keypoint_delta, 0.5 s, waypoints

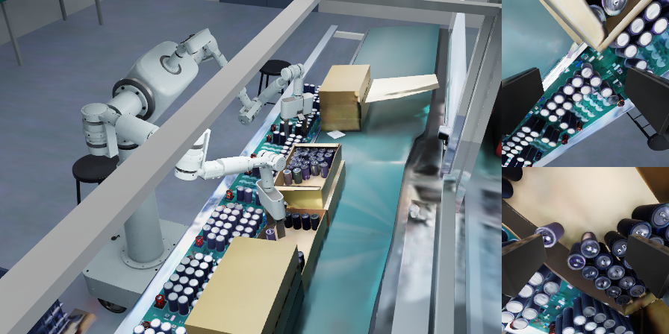R 93 1188 1335, 16 98 -6, 38 -12 -92, 88. L 207 1114 1925, 0 100 0, -90 0 -44, 88. Camera 1339, 0 56 83, 100 0 0

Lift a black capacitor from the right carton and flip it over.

R515547491515494463485504540 L501499500499501501499501501
